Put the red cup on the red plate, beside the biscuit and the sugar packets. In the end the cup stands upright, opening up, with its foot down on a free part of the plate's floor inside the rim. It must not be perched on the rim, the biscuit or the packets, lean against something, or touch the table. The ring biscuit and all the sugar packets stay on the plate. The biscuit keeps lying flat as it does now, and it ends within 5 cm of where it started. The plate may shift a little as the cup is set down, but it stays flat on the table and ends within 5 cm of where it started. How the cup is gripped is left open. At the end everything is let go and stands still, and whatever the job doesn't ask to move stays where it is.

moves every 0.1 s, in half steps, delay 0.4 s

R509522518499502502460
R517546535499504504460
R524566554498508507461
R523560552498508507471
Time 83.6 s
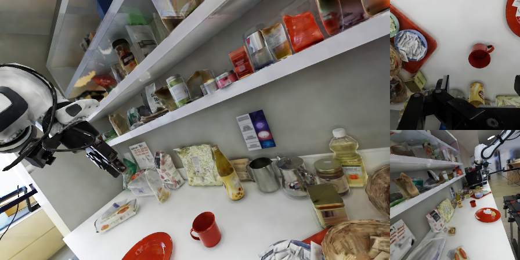C510 R438529350529596505430518569087e329444272

R529562557498508507480
R534562562498508509489
R535566567498510509500
R531552558500508508500
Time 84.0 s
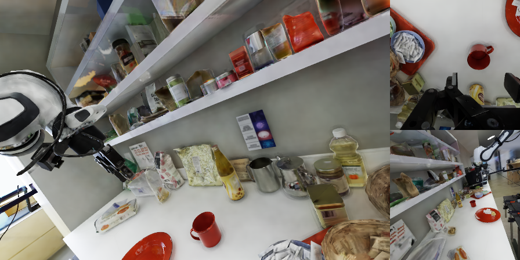C510 R439535353527596504430517569061e333443275

R530558563500510508500
R531562565500510508500
R531570568500510508500
R525556560500508508500
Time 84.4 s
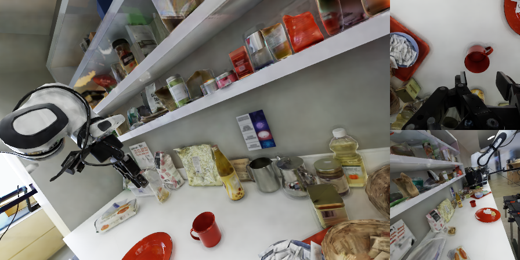C510 R442545359524597501432517571045e342442284

R528562561500510508500
R528566563500510508500
R529574567500512508500
R525560558500510508500
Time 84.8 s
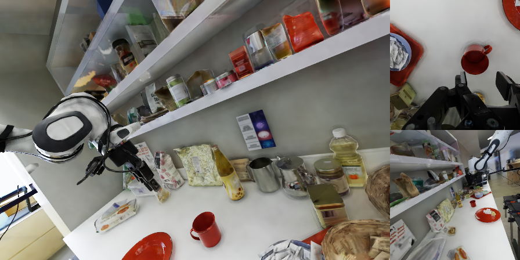C510 R445554365521598499434516573045e351443292

R525566558500510508500
R527570557500510508500
R528578561500510508500
R524564554500510508500
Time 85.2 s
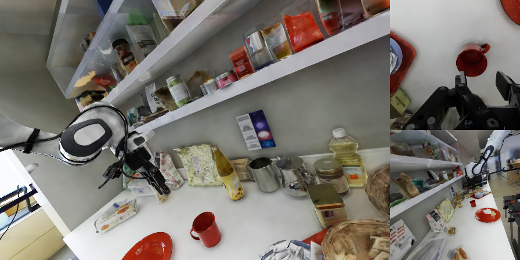C510 R448565372517598496436514576045e360446301

R523570552500510508500
R523574552500510508500
R523580552500510508500
R520568547500510506500
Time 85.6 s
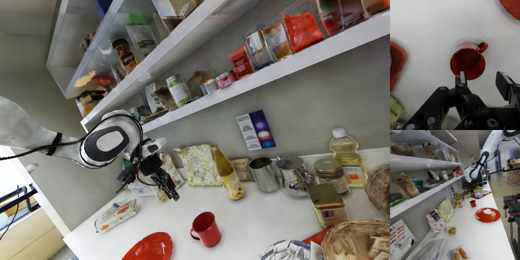C510 R451575377514599495438513577045e368451309

R519564543500510506500
R517556537501508504500
R515548533501508504500
R512542530501508504500
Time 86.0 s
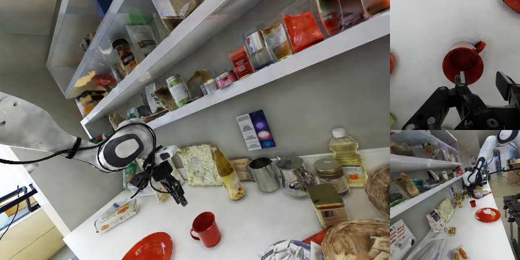C510 R452585381510599493440511579045e374456315

R511534528501506504500
R511526526500506502500
R508522525500506502500
R508520523500506502500
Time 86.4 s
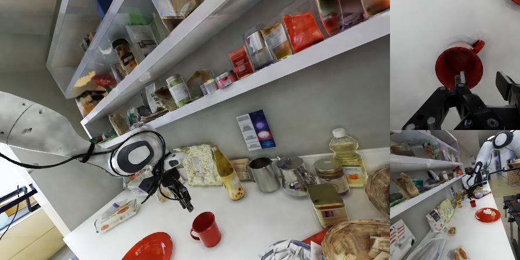C510 R454593384508599492442511580045e379461320

R508520523502506501500
R507520521502506501500
R507516519
R504510517
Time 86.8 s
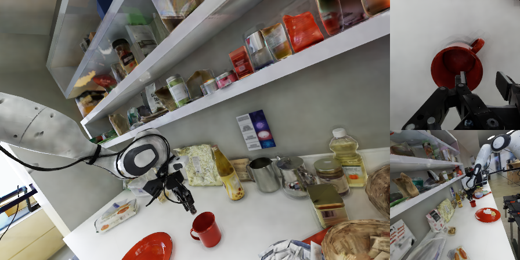C510 R454597385506599491443511581045e382464322

R504504517
R504502517
R504500517
R504500516
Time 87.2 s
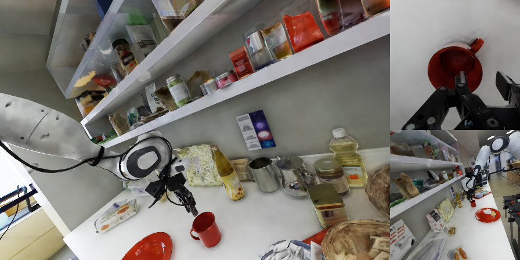C510 R455600386506599491443510582045e383465324

R503502514
R504502507
R502502501
hold
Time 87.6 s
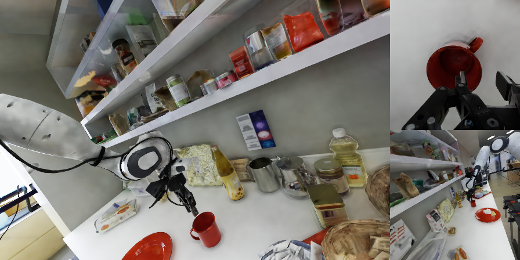C510 R455600386506600492444510582045e383466324

R503500495
R501498496
hold
hold
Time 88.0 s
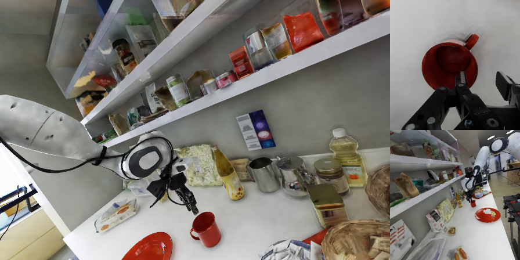C510 R455601388505600493445509583045e383467325

hold
hold
R500528498
R501550496
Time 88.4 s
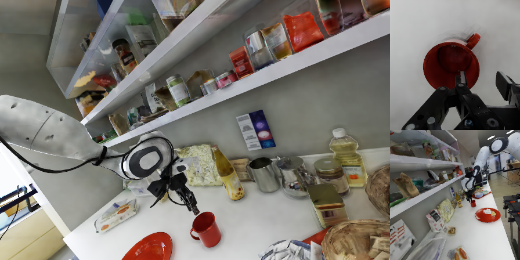C510 R455601388505600492445510583045e384467325

R503568495
R504558499
R506552500
R507542504
R507536504
R507534504
R507530504
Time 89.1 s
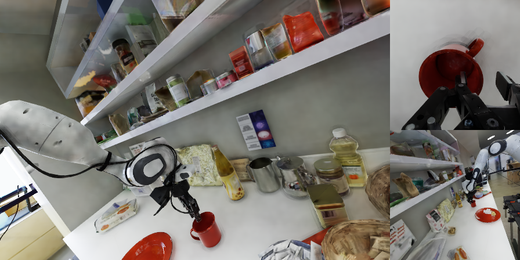C510 R455609386505600491445510583045e386470327

R507526504
R507524504
R507524504
R507524504
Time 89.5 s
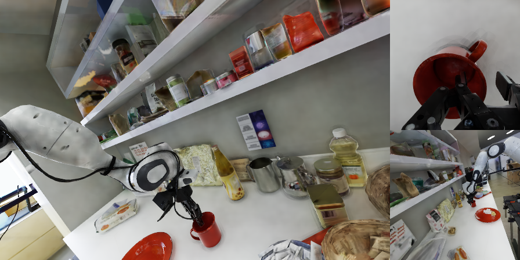C510 R455614386505600491445510583045e387473329

R507518504502500500494
R505512505502500500494
R505506505
R505504505
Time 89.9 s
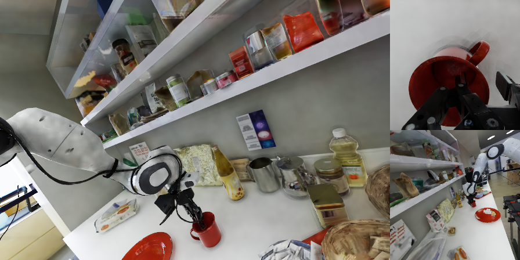C510 R455617386505600491445510583045e388475330

R505502503
R503504503
R503504503
R502504501
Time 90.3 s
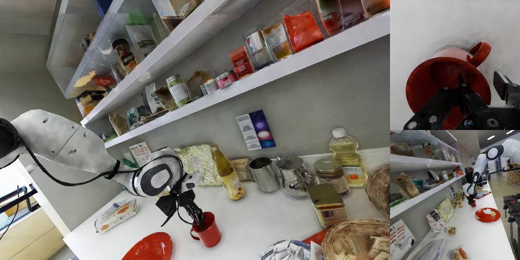C510 R455618386505600491445510583039e389476330

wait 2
R500500500500500500462
R500498500500500500462
R498498500500500500464
R498498500500500500474
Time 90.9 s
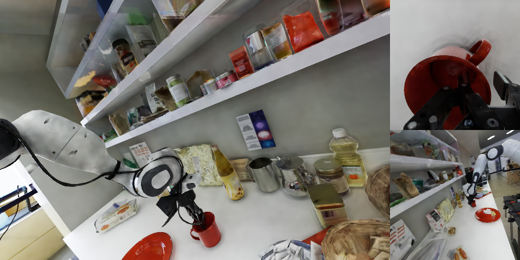C510 R456619387505600492445510583039e389476330

R498500500500500500484
R498500500500500500493
R498500500500500500494
R498500500500500500494
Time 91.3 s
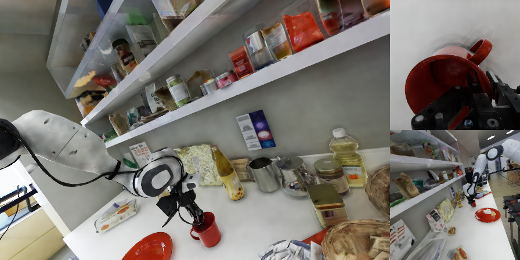C510 R456619387505600492445509583012e389476330

R498500499500500500494
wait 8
R482462500
R467422500
R442410500
R424406494
R413416489
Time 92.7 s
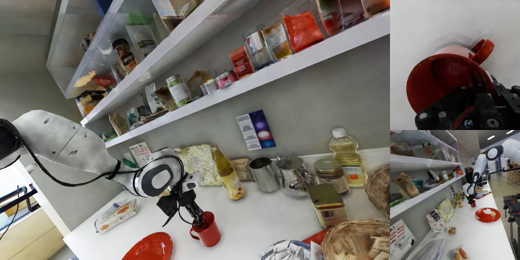C510 R456619387505600492445509583006e389476330

R402436485494498500494
R397450484494498500494
R401460483494498500494
R402466485
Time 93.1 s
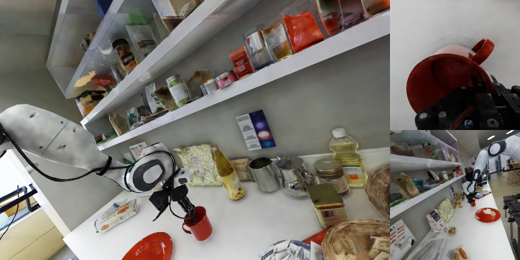C510 R448609390505600495445507583006e384469328

R404470487
R407472490
R407476492
R407478492
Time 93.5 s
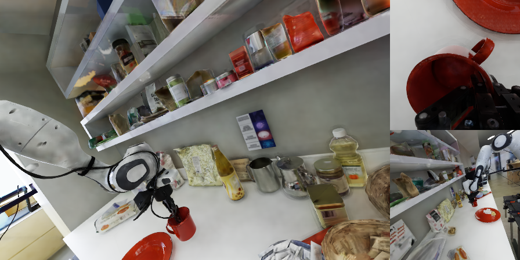C510 R435606390504600493445508583006e377463326

R410480494
R410482494
R410482494
R412484495
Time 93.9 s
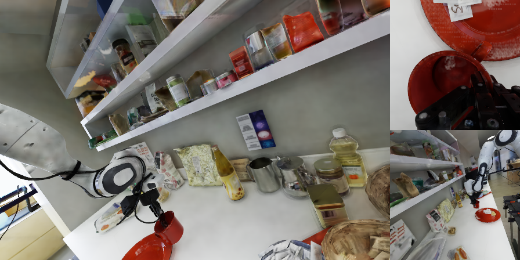C510 R418605391503600492444509583006e371459324

R410486496
R413490497
R419492498
R443490496
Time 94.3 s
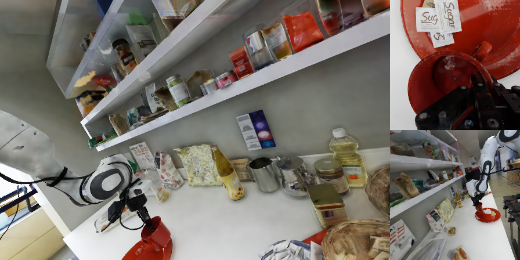C510 R405605391503600491444509583006e366456324

R456492497
R466494496
R470498497
R473498499
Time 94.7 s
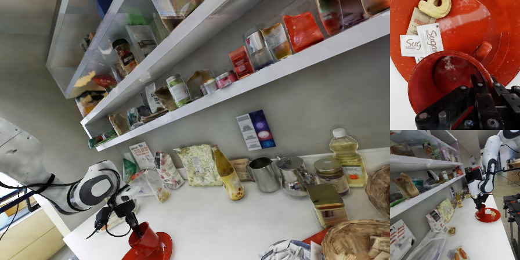C510 R391607392503600491444509583006e362455324

R477498499
R482496500
R484496500
R486498501
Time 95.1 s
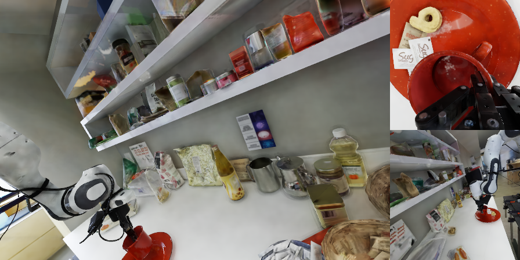C510 R385608391503600491444509583006e360455324

R486498501
R488498501
R494496501
R500496502
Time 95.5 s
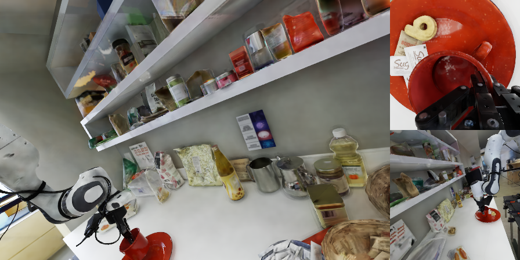C510 R381609391504600491445509583006e358455325

R504494501
R505494503
R505494503
R504494501
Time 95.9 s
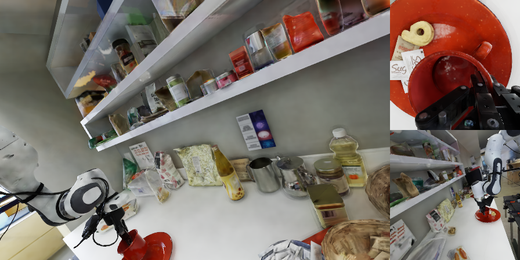C510 R379609391504600491445509583006e358455325

R504494501
R506494500
R504494501
R504496501
R502496500
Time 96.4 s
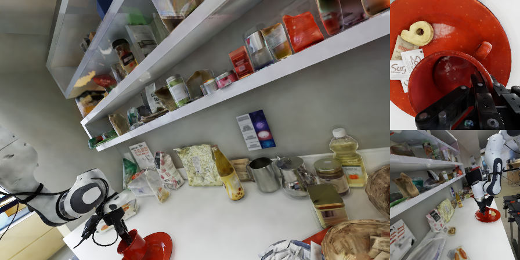C510 R379609391504600492444509583006e358455325

hold
hold
hold
hold
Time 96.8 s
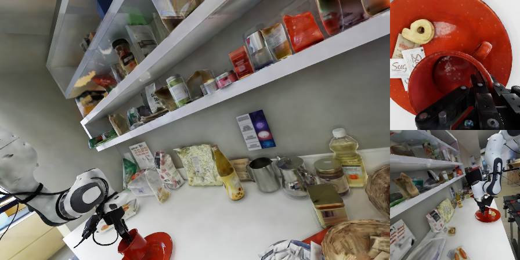C510 R379609392505600492444510583006e357454325

R500516498
R500528500
R500538500
R499544502
R500546506
R500542508
R502540510
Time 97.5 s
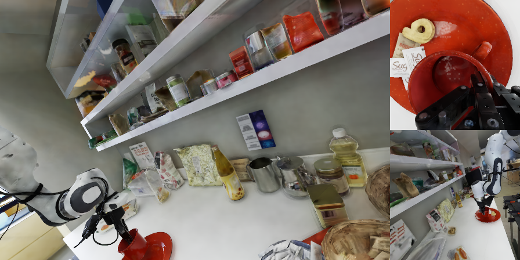C510 R379609391505600492444510582006e357455325

R503536512
R503536514
R503532514
R503526514
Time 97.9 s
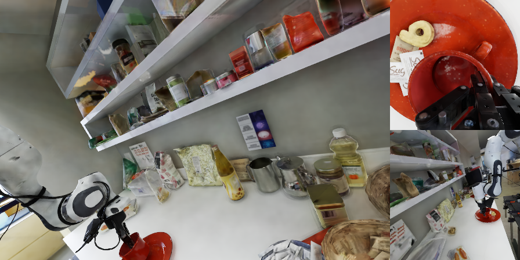C510 R379614390505599491444510582006e358457328

R503522514
R503518512
R503518512
R502518510
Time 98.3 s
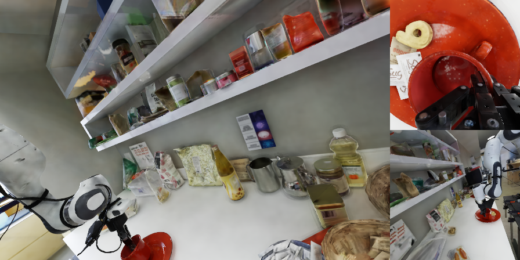C510 R379616390505599491444510582006e359458330

R500518506
R499518504
R499518504
R499518502
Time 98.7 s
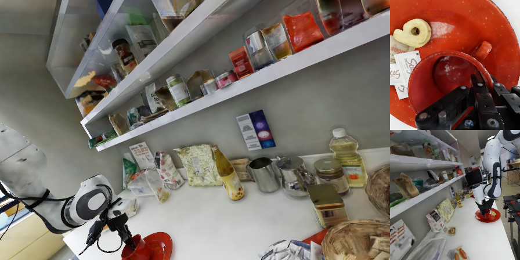C510 R379616391505600492444510582006e359458331

R499518502500500500531
R499518502500500500531
R499516502500500500528
R500508502500502500519
R502498501500500500510
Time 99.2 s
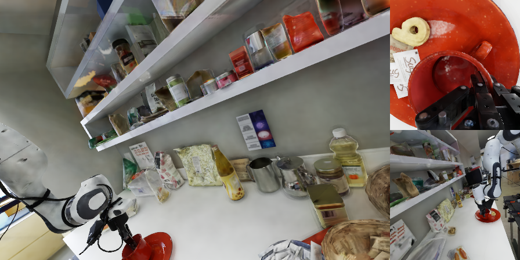C510 R380616392506600492444510583007e359459331

R502490501
R502488500
R500490498
R499490494
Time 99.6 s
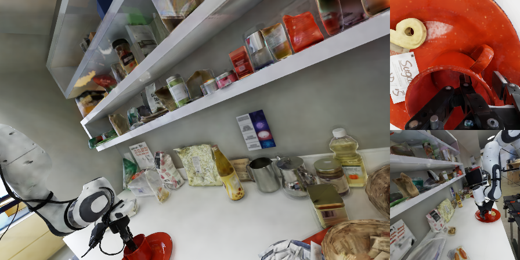C510 R379620392505600492445510583036e360461333

R499490494
R499492494
R498492492
R498496490
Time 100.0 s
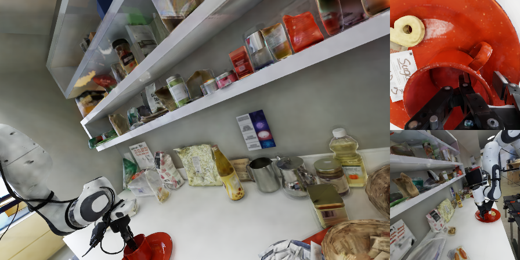C510 R380619393505600492445510583036e360461333

R496450493
R493402498
R493358504
R491334504
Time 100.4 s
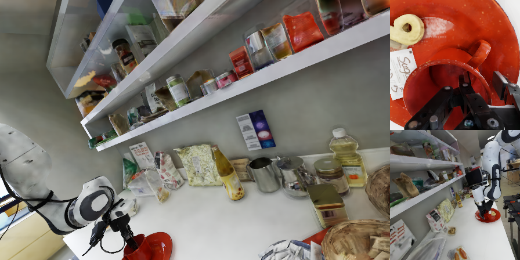C510 R380619393506600493445509583036e359460332

R491374498
R492426492
R491474488501500506500
R491504490500502508500
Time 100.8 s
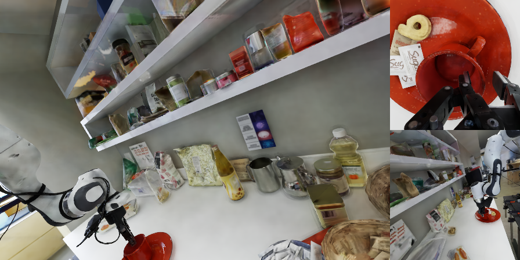C510 R380604394507599491445512582036e356454324

R493512496500502508500
R497510503
R500506506
R500504508
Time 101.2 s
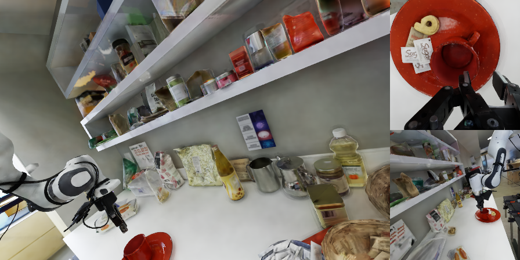C510 R379593393508599492445511582036e352448315

R500504510
R500502510
R502502510
R502502510
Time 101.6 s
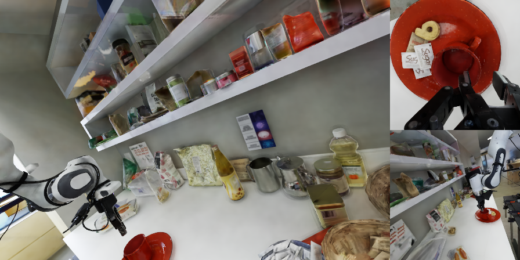C510 R378594392505599491445510583036e352448314

R502500508
R503500503
hold
hold
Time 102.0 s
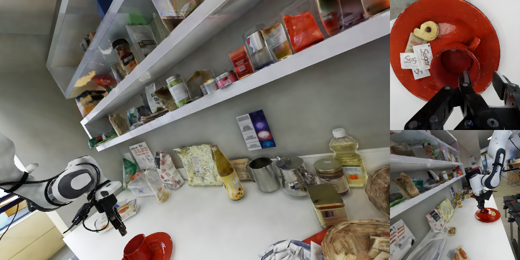C510 R378594392505600492445510583036e352449315

hold
hold
hold
hold
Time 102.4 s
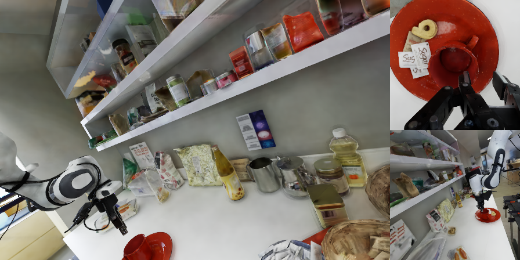C510 R378594393505600492445509583036e353449315

hold
hold
hold
hold
